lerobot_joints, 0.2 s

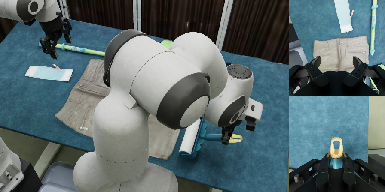R joints 9 1 -36 -153 -9 156 24, 382 -450 110, 1 -8 -100, -100 -4 0, 29. L joints -21 -18 19 -147 -3 131 -134, 424 209 243, 1 -14 -99, 100 -3 1, 85. Camera -307 -431 1131, 57 24 -78, 39 -92 0
{"right_j1.pos": 9.0, "right_j2.pos": 0.6, "right_j3.pos": -35.9, "right_j4.pos": -152.6, "right_j5.pos": -8.9, "right_j6.pos": 155.5, "right_j7.pos": 23.6, "right_grip.pos": 34, "left_j1.pos": -21.0, "left_j2.pos": -17.9, "left_j3.pos": 18.5, "left_j4.pos": -146.9, "left_j5.pos": -3.0, "left_j6.pos": 130.8, "left_j7.pos": -134.3, "left_grip.pos": 100}

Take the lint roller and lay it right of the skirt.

{"right_j1.pos": 8.2, "right_j2.pos": 3.8, "right_j3.pos": -36.1, "right_j4.pos": -150.1, "right_j5.pos": 0.6, "right_j6.pos": 154.1, "right_j7.pos": 13.8, "right_grip.pos": 0, "left_j1.pos": -21.0, "left_j2.pos": -17.9, "left_j3.pos": 18.5, "left_j4.pos": -146.9, "left_j5.pos": -3.0, "left_j6.pos": 130.8, "left_j7.pos": -134.3, "left_grip.pos": 100}
